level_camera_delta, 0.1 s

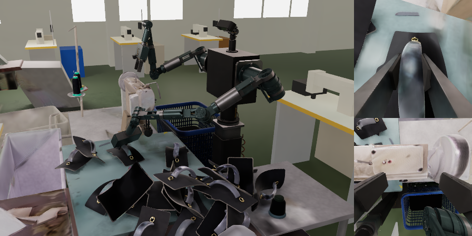R -252 434 2118, -27 96 -8, -30 -1 95, 80. L -315 795 1715, -37 74 57, 79 -7 60, 27. Camera 853, 0 34 94, 100 0 0

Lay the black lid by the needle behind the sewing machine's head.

L500502499499500500494
